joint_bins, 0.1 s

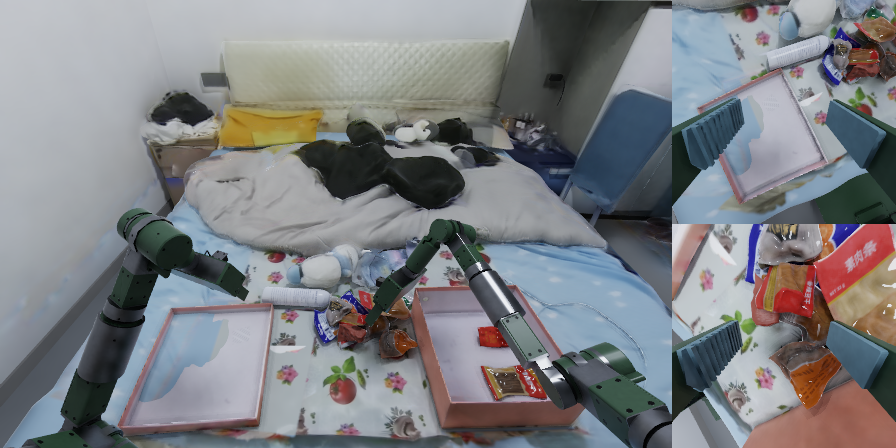R joints 150 -88 -113 -43 46 97 -30, 668 -123 103, -7 42 -91, 73 -60 -33, 78. L joints -120 -94 119 -116 -9 118 -12, 623 229 253, 39 -17 -90, -40 -92 0, 77. Torso joints 505. Base. Camera 136 -3 786, 80 -1 -59, -2 -100 0

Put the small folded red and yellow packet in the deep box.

127 128 128 128 128 126 130 231 128 128 128 128 128 128 128 226 128 128 128 128
